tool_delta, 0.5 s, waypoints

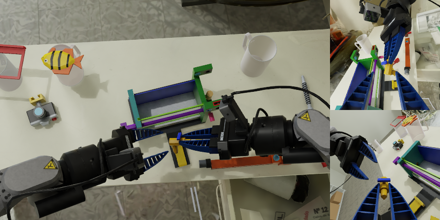R 50 943 197, -96 28 2, 20 62 76, 17. L -13 919 186, 86 38 36, 27 27 -93, 43. Camera 1125, 0 96 28, 100 0 0

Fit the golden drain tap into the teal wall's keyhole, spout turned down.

R501495500503496496485 L496509501488498515501
